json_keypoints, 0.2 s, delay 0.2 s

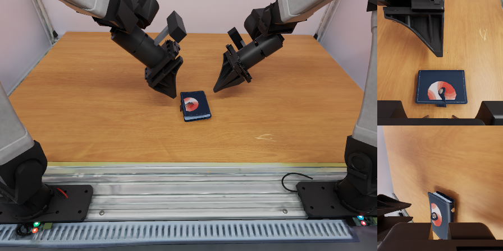R 300 -70 62, -7 78 -62, 5 -62 -79, 0. L 285 56 66, 7 -70 -71, -99 -10 1, 34. Camera -196 31 425, 70 -3 -71, -3 -100 2
{"right": {"points": [308.5, -163.7, 136.1, 299.5, -63.7, 69.6, 300.5, -76.1, 53.9]}, "left": {"points": [277.1, 139.2, 151.5, 258.2, 52.8, 66.0, 312.2, 58.4, 65.7]}}

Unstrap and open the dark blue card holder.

{"right": {"points": [297.7, -125.9, 118.8, 287.4, -26.3, 52.0, 288.1, -38.7, 36.3]}, "left": {"points": [275.9, 107.3, 132.2, 255.1, 21.8, 46.0, 310.4, 27.2, 45.2]}}
